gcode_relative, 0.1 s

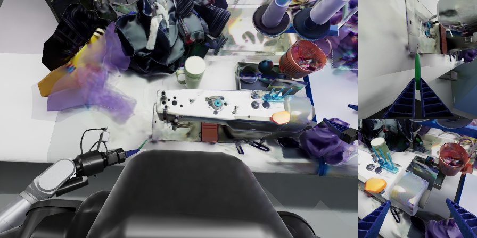R 334 -511 318, 70 41 -59, 49 -87 -3, 103. L 228 171 63, 42 -72 -55, -5 -62 78, 10. Camera 120 -15 865, 30 1 -95, 4 -100 0

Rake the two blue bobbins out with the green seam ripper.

T2 G91 G1 X1.6 Y-9.7 Z1.4 A-2.2 B3.0 C2.8 S0.0
